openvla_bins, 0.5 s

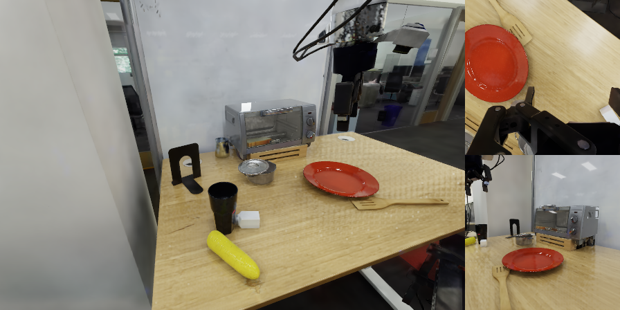R 266 -72 446, 19 87 45, -61 46 -64, 88. Camera 421, -2 -91 -42

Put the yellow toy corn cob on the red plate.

87 150 117 128 128 133 253
